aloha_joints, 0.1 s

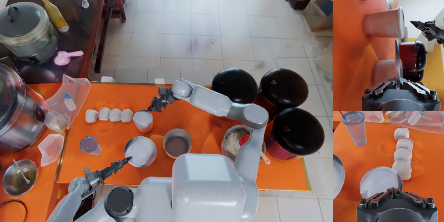R joints 32 71 -71 78 62 -32 -45, 490 179 176, -8 62 -78, 99 12 0, 0. L joints 155 -37 -75 -120 -111 33 41, 218 253 156, 59 -77 -24, 13 -20 97, 10. Camera 4 50 1290, 40 1 -92, 3 -100 0
[2.697, -0.648, -1.317, -2.092, -1.932, 0.584, 0.718, 0.11, 0.551, 1.235, -1.235, 1.367, 1.079, -0.558, -0.777, 0.00]

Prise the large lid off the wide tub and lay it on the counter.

[2.618, -0.536, -1.121, -1.958, -1.892, 0.473, 0.778, 0.00, 0.568, 1.254, -1.287, 1.358, 1.104, -0.535, -0.755, 0.00]
